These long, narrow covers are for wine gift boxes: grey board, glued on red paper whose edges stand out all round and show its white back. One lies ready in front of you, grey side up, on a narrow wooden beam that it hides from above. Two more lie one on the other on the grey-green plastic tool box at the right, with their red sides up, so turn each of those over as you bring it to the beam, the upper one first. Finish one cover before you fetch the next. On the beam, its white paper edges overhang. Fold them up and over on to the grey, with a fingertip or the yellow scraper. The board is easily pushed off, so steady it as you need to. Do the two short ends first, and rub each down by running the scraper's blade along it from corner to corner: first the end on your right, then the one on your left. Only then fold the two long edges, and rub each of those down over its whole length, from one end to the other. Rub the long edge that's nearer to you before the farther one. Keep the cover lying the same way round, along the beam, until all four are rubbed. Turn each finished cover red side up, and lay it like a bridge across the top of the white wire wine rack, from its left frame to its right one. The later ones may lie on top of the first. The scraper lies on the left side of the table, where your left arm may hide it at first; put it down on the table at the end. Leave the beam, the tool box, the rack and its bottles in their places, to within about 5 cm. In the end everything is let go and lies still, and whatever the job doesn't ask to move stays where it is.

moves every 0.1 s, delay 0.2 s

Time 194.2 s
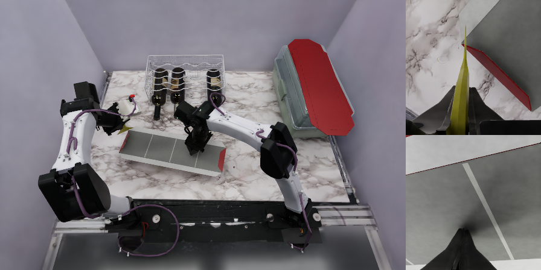C560 R489692340489599506585512449000 L420672360532584545547527416007

R503511498499499497500 L499498500
R502511498499500497500 L500498500
R502511498499500497500 L500498500
R503511498499499497500 L499498500
R503511498499499497500 L499498500
R502511498499499497500 L499498500
R502511498499500497500 L499498500
R503511498499500497500
R502511498499499497500
R503511498499499497500
R503511498499499497500 L500504502502502497494
R503511498499499497500 L501508503505504493494
R503511498499500497500 L502513503505504493494
R502511498499500497500 L502520502503503495494
R503511498499499497500 L502523498499501497494
R503511498499499497500 L501523496497501498494
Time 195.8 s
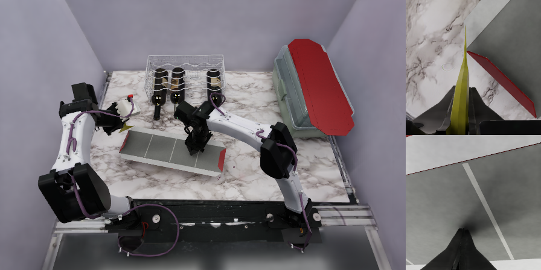C560 R489692340489599506585512449000 L420674361536580547547528416007

R503511498499499497500 L500521495496500498494
R502511498499500497500 L500521493495500498494
R503511498499500497500 L500521488494499498494
R503511498499499497500 L499521482492499498494
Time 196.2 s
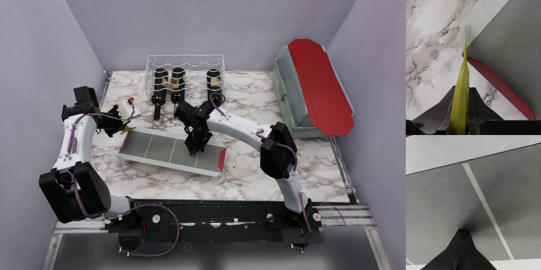C560 R489692340489599506585512449000 L420676361536580548546529416007

R503511498499499497500 L497520471492498497494
R503511498499500497500 L495520459491498497494
R502511498499500497500 L494519450491498497494
R502511498499499497500 L496519446490499497494
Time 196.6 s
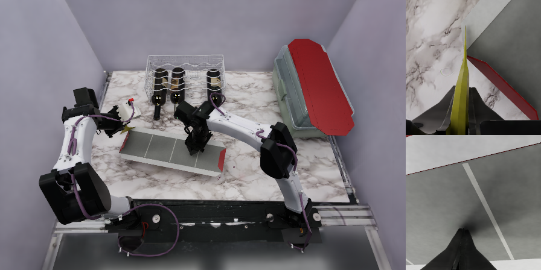C560 R489692340489599506585512449000 L419676360536579550546531417007

R503511498499499497500 L499520446489500496494
R503511498499499497500 L501519448490501496494
R503511498499499497500 L500516452492502496494
R503511498499500497500 L501515451492502496494
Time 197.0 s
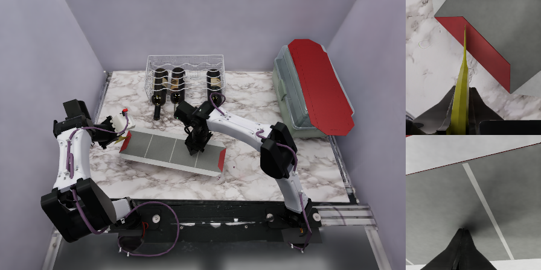C560 R489692340489599506585512449000 L415677348533581549549530418007

R503511498499500497500 L502515457492503496494
R503511498499499497500 L505515462493503495494
R503511498499499497500 L507515470493503495494
R502511498499499497500 L507515474494503494494
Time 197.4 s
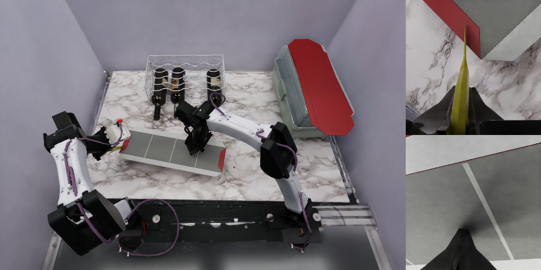C560 R489692340489599506585512449000 L413677337532582548548529418007

R502511498499500497500 L508513479495503494494
R503511498499500497500 L508511483496502494494
R503511498499499497500 L509500488498503494494
R503511498499499497500 L510489493501503494494
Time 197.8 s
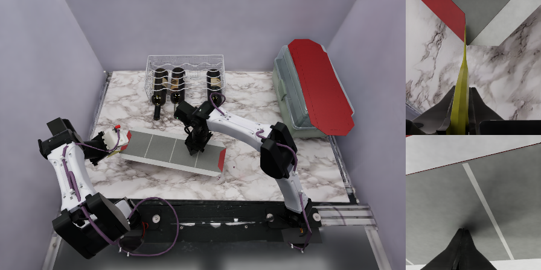C560 R489692340489599506585512449000 L412677334533582548547530417007

R503511498499499497500 L510485496500502494494
R503511498499500497500 L510481501500502495494
R503511498499500497500 L518484512497500495494
R502511498499499497500 L526488520493499494494
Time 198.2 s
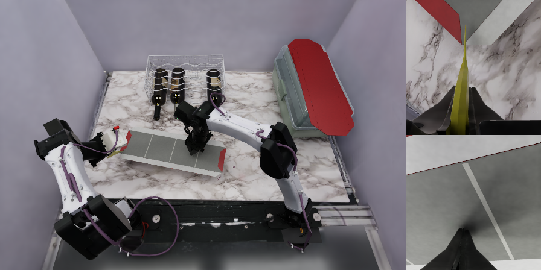C560 R489692340489599506585512449000 L413672333534580549546531417007

R503511498499499497500 L526495519491498493494
R503511498499500497500 L520502523489494494494
R503511498499500497500 L517508526487492495494
R503511498499499497500 L519510533487491497494
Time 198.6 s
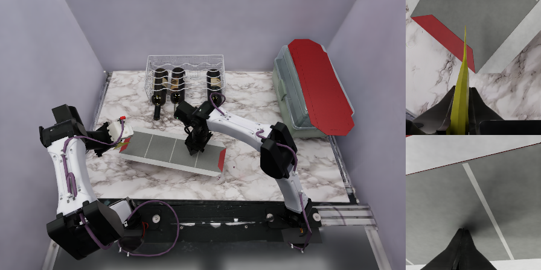C560 R489692340489599506585512449000 L422667339540579546543528414007

R502511498499499497500 L515508528490492498494
R503511498499499497500 L513508529490491499494
R503511498499499497500 L513507530490491499494
R502511498499499497500 L518507537489491499494
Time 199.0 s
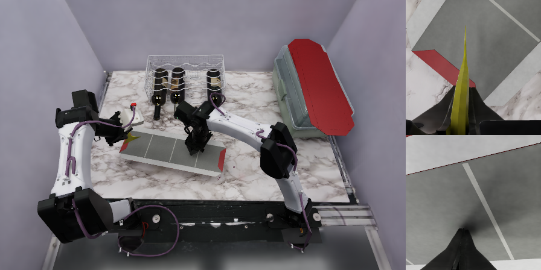C560 R489692340489599506585512449000 L430668348542582539545519413007

R502511498499500497500 L515509530491493499494
R503511498499500497500 L514510529491492499494
R503511498499499497500 L515509530490492500494
R503511498499499497500 L520508536490493500494
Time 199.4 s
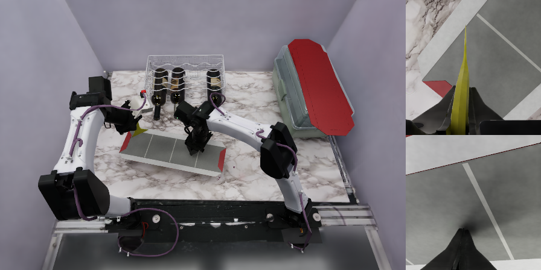C560 R489692340489599506585512449000 L436668357543583534547511413007

R503511498499499497500 L517510529491494500494
R503511498499500497500 L514512524490493500494
R502511498499500497500 L511510520491493500494
R503511498499499497500 L512508522491494500494
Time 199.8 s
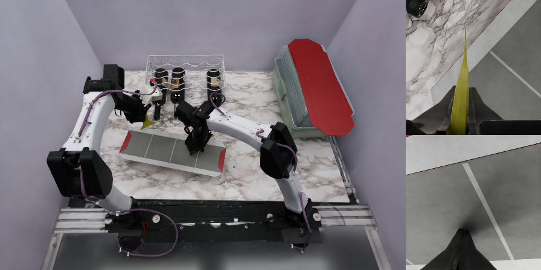C560 R489692340489599506585512449000 L443668367544585531550506413007

R503511498499499497500 L512511518491495500494
R503511498499499497500 L508513511490495501494
R502511498499500497500 L505513507491495501494
R502511498499500497500 L503512505491496502494
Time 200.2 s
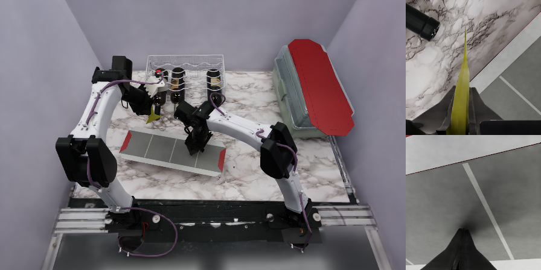C560 R489692340489599506585512449000 L448667375545585529552503414007

R503511498499499497500 L503512504492497502494
R503511498499499497500 L503512504492497502494
R503511498499499497500 L503513504492497502494
R503511498499500497500 L502513504492497502494
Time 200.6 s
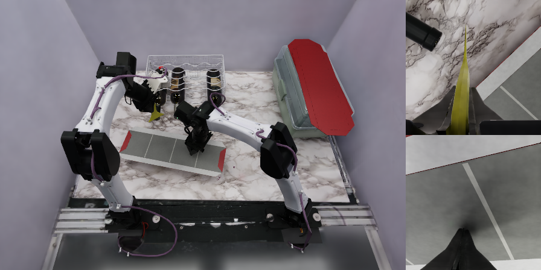C560 R489692340489599506585512449000 L450667377545585528552500415007

R503511498499500497500 L501513504493497502494
R503511498499499497500 L500514501493497502494
R503511498499499497500 L498513499494497502494
R502511498499499497500 L498512498494498502494
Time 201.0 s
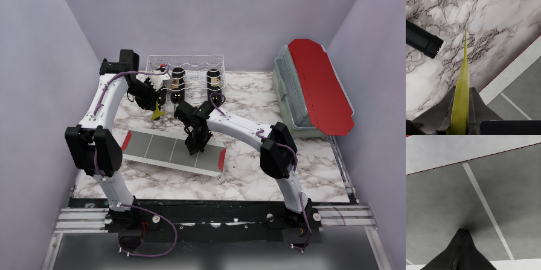C560 R489692340489599506585512449000 L451667379545585526553498415007

R502511498499500497500 L497512498495498502494
R502511498499500497500 L497512498495498502494
R503511498499499497500 L497512499495498502494
R503511498499499497500 L497512499495498502494
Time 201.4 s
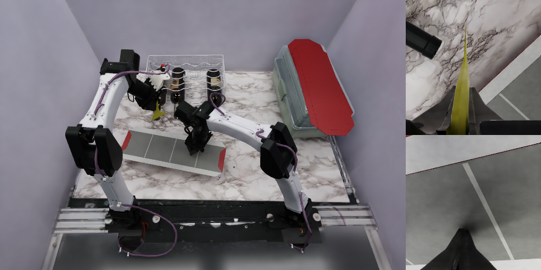C560 R489692340489599506585512449000 L451668379545585526553498415007

R503511498499500497500 L498509499496498502494
R503511498499500497500 L499504499
R503511498499499497500
R503511498499499497500 L500498499
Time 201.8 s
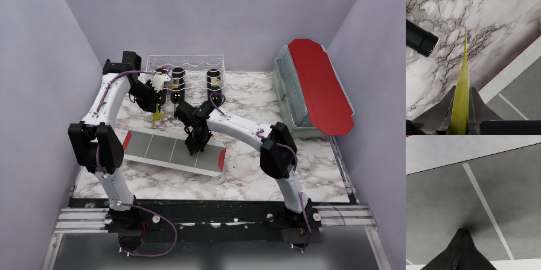C560 R489692340489599506585512449000 L451671379543588523555495417007

R503511498499499497500 L500498500
R503511498499500497500 L500497500
R502511498499500497500 L500498500
R502511498499499497500 L500498499
R503511498499499497500 L500498500
R503511498499499497500 L500498500
R503511498499500497500 L500498500
R502511498499500497500 L500498500
R503511498499499497500 L501513500
R503511498499499497500 L501528500500501501494
R503511498499499497500 L501527500
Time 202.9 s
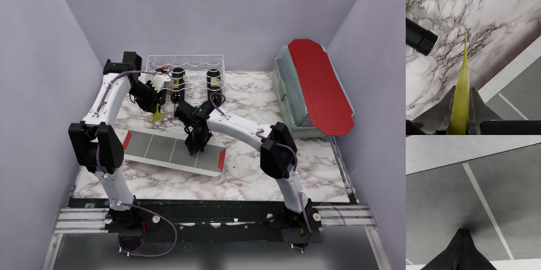C560 R489692340489599506585512449000 L451671379542588523555495417007

R503511498499500497500 L501530501
R502511498499500497500 L501530505503500500494
R503511498499499497500 L499529500503500500494
R503511498499499497500 L498521494503500500494
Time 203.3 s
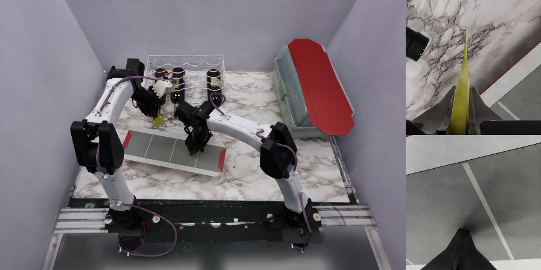C560 R489692340489599506585512449000 L451681377542588520555493417007

R503511498499499497500 L497507491505500500494
R503511498499500497500 L497498489506500500494
R503511498499500497500 L496492489505500500494
R503511498499499497500 L496491491504500500494
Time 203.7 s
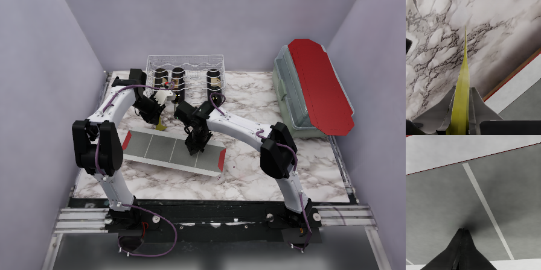C560 R489692340489599506585512449000 L451687373542589520555492417007

R503511498499499497500 L496486494503500500494
R503511498499500497500 L497482494502500500494
R502511498499500497500 L497478493503501500494
R503511498499499497500 L497474493505501499494
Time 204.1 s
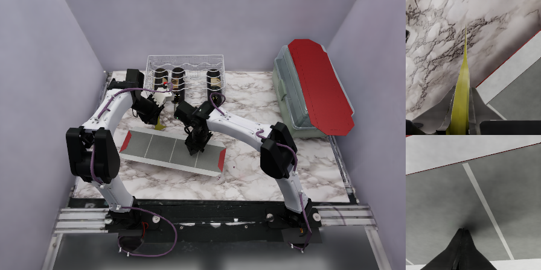C560 R489692340489599506585512449000 L450683372542588523555495417007

R503511498499499497500 L496475490507501499494
R503511498499499497500 L496478487508501499494
R503511498499500497500 L495487482507501499494
R503511498499500497500 L494498478506501498494
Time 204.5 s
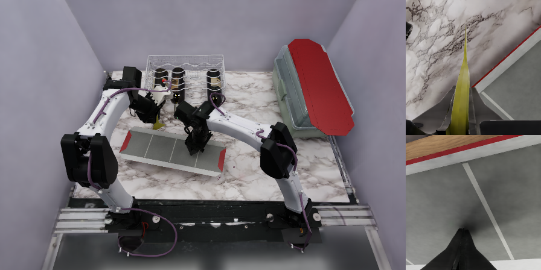C560 R489692340489599506585512449000 L450675370543586529555500416007

R503511498499499497500 L493506478504501498494
R503511498499499497500 L493509478503501498494
R503511498499499497500 L495510481
R503511498499500497500 L497510484
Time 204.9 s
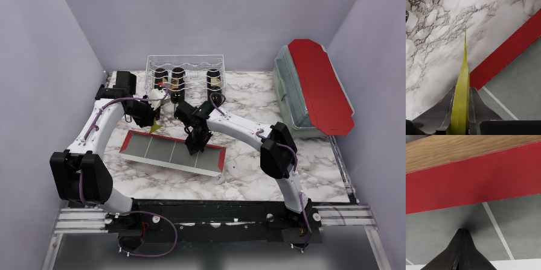C560 R489692340489599506585512449000 L449674363543584533556505417007

R503511498499500497500 L498509489502502498494
R503511498499499497500 L498508493502502498494
R503511498499499497500 L499497497
R503511498499499497500 L499487500
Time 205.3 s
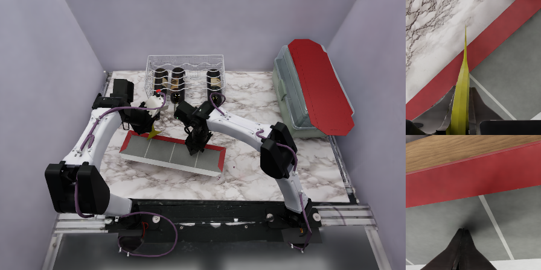C560 R489692340489599506585512449000 L448675358542584534556505417007

R503511498499500497500 L500480501
R502511498499500497500 L500472502502502498494
R503511498499499497500 L499479495
R503511498499499497500 L497490486
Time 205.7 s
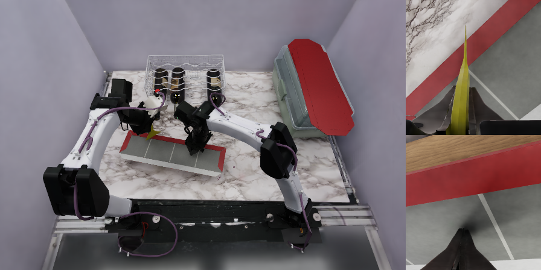C560 R489692340489599506585512449000 L447671358542584535556506417007

R503511498499499497500 L493499471498502498494
R503511498499500497500 L491502460499502498494
R503511498499500497500 L492506463498502498494
R503511498499499497500 L493507460498503498494
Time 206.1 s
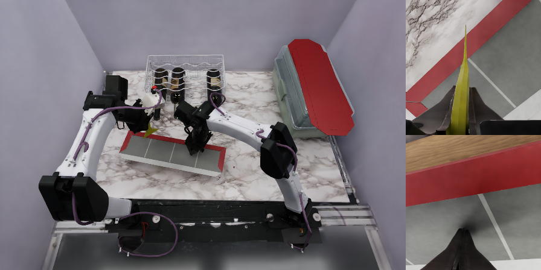C560 R489692340489599506585512449000 L445667353542583537556508418007

R503511498499499497500 L493507461498503498494
R503511498499499497500 L492510458497503498494
R503511498499500497500 L491509454497503498494
R503511498499500497500 L492508453497504498494
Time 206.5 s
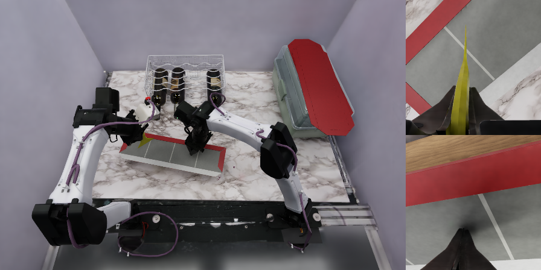C560 R489692340489599506585512449000 L442667341541583538557509418007

R503511498499499497500 L493510455496504497494
R503511498499499497500 L494512453496504497494
R503511498499499497500 L495514452496505497494
R503511498499500497500 L499513463496505497494
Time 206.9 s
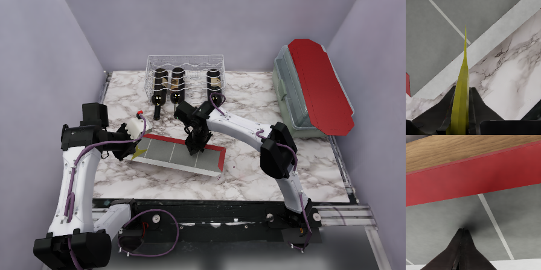C560 R489692340489599506585512449000 L437666329540583539558510419007

R503511498499500497500 L502512472496506496494
R503511498499499497500 L504512481495506495494
R503511498499499497500 L504527487495504495494
R503511498499499497500 L505541492496504495494
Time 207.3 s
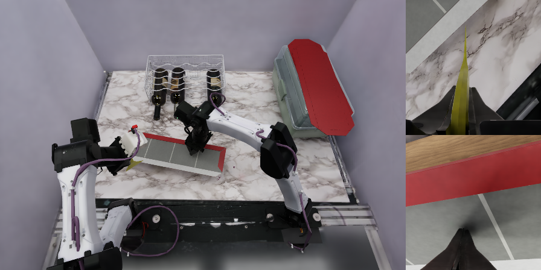C560 R489692340489599506585512449000 L435667319539583540557512419007

R503511498499500497500 L506549497497504496494
R503511498499500497500 L504545504501503497494
R503511498499499497500 L503530514503503498494
R503511498499499497500 L504521520504502498494
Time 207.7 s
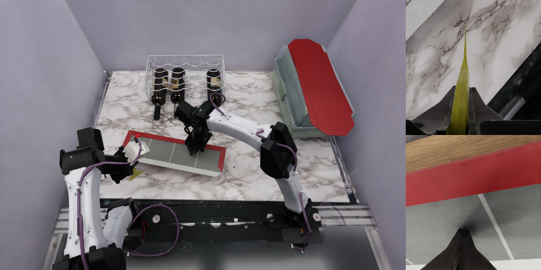C560 R489692340489599506585512449000 L436680315542585533556504417007

R503511498499499497500 L505511524503502497494
R503511498499500497500 L506508523502501497494
R503511498499500497500 L505505519499500497494
R503511498499499497500 L504500515499499497494
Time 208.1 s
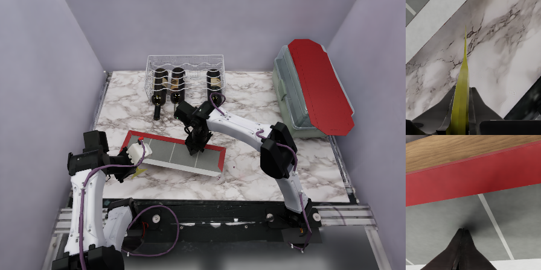C560 R489692340489599506585512449000 L436683320542583536554509416007

R503511498499499497500 L503490511498499498494
R503511498499499497500 L502480510
R503511498499500497500 L502475509498499499494
R503511498499500497500 L502478505495499499494
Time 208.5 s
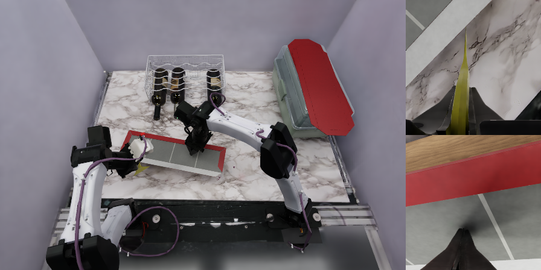C560 R489692340489599506585512449000 L437682324543583535554507416007

R503511498499499497500 L502486504494499499494
R503511498499499497500 L502491505493500499494
R503511498499499497500 L502495506493500500494
R503511498499500497500 L502495508494500500494
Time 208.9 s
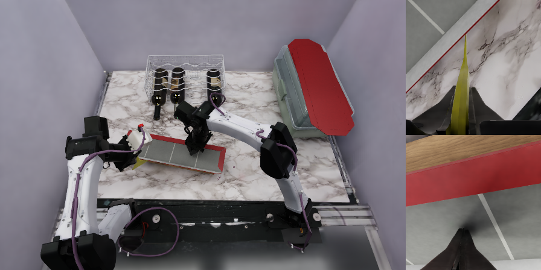C560 R489692340489599506585512449000 L438675326543584533555505416007

R503511498499500497500 L503497511494499500494
R503511498499499497500 L503498514493499500494
R503511498499499497500 L503500517494499500494
R503511498499499497500 L503501519495499500494
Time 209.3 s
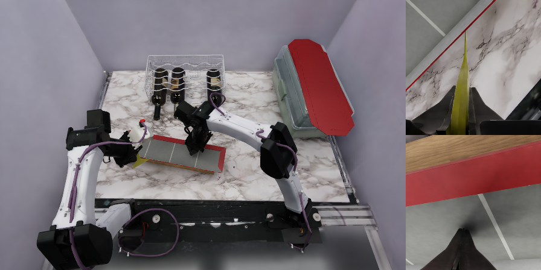C560 R489692340489599506585512448000 L438674328543586528554500416007

R502511498499500497500 L503503520496499500494
R503511498499500497500 L503503523
R503511498499499497500 L503503526
R503511498499499497500 L503503529
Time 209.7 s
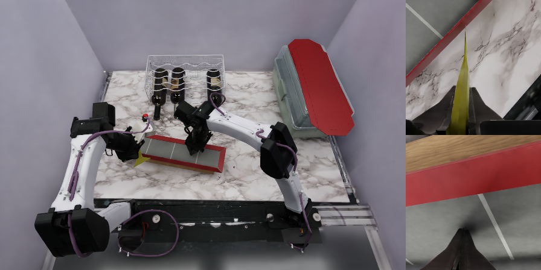C560 R489692340489599506585512448000 L440675330542588521554494416007

R503511498499499497500 L502502531
R503511498499500497500 L502502530
R502511498499500497500 L502502526
R503511498499499497500 L502502522
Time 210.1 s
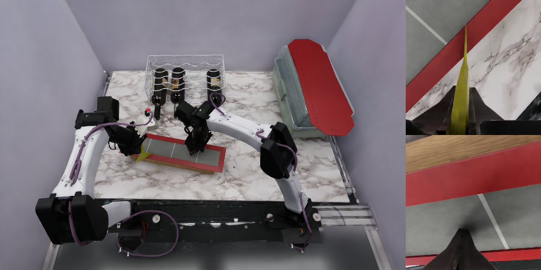C560 R489692340489599506585512449000 L441675337543588522554495416007

R503511498499499497500 L501493516
R503511498499499497500 L500484512
R503511498499499497500 L500477508
R503511498499500497500 L500477502
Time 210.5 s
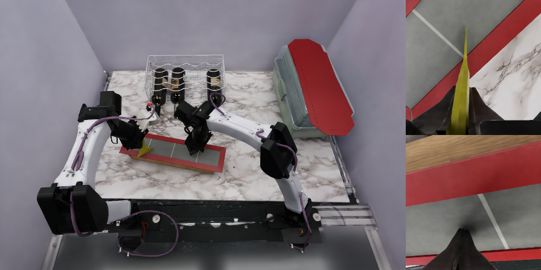C560 R489692340489599506585512449000 L441673342542587525554497416007

R503511498499500497500 L501488497495499500494
R503511498499499497500 L501499496494499500494
R503511498499499497500 L501505496493500500494
R503511498499499497500 L500507498494500500494
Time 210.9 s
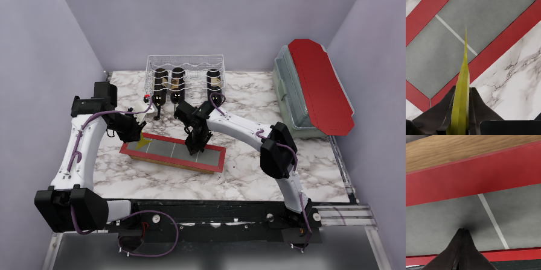C560 R489692340489599506585512449000 L441666343542587527555500416007

R503511498499500497500 L500506499495500500494
R503511498499500497500 L500504500497500500494
R502511498499499497500 L500503501
R503511498499499497500
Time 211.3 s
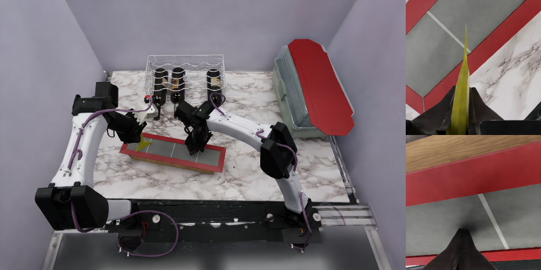C560 R489692340489599506585512449000 L441667342542588524555496416007

R503511498499499497500
R503511498499499497500
R503511498499500497500
R503511498499500497500
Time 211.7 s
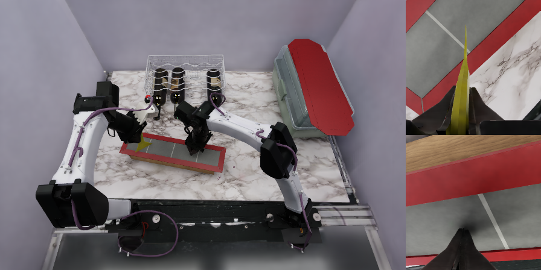C560 R489692340489599506585512448000 L441667343542588523555495416007

R503511498499499497500
R506505496498499495500
R509499493497499493500
R510492492497498494500
R511484492497498495500
R508470495500496501514
R504456499502495507506
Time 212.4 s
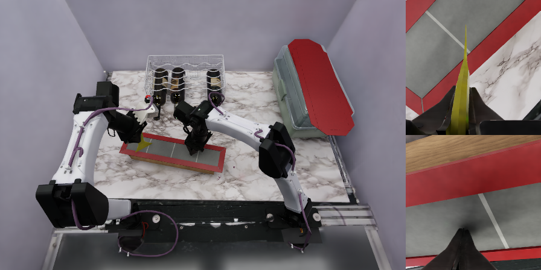C560 R489692340492600505585510449000 L441667343542588523555495416007

R500455502504495510505
R501450505507494518500
R503445505510493525500
R510446503512491531508
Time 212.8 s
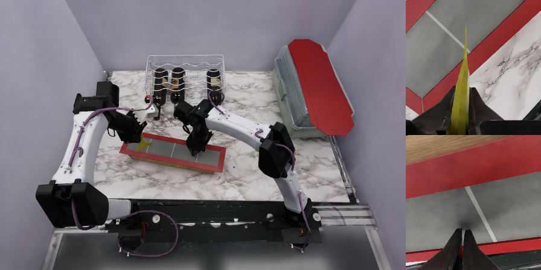C560 R490690339493600504587508451002 L441667343542588523555495416007

R514449506513490535508
R514456507514489537511 L503500498500497499494
R513461507515488537506 L506500495499495498494
R511463506515487537510 L513500490498488495494
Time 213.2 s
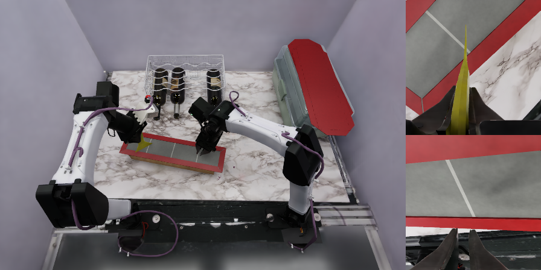C560 R499683337472595509585529457011 L441667343542588523555495417007

R510461505516487537506 L519500485498483492494
R510459505517486538510 L524501480498478490494
R511459504518486538506 L527502479498475488494
R512458502518485537510 L528502481497472487494
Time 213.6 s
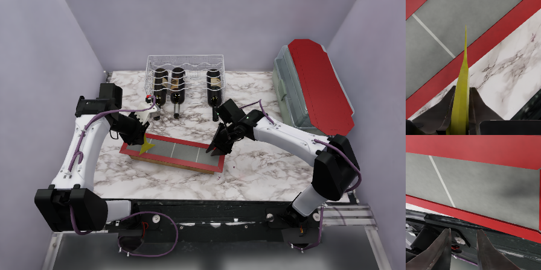C560 R507682337448585513577552464021 L446667339544586525564490424007

R513458501519485537506 L528503483496471486494
R514458500520485537509 L528503486496471487494
R516458498520485537506 L529503487497471487494
R517458497521485536509 L535503490498476490494
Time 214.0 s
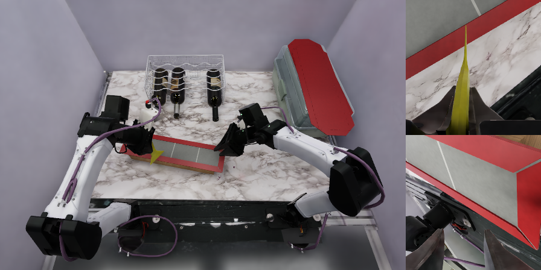C560 R515680337428567516562573472031 L455667331547582532578479441007

R518457497521484536506 L539503494499480492494
R518457496522485535510 L542504499500485495494
R519459495522485533506 L542506502500487497494
R514461493520486527500 L531505506501489498494
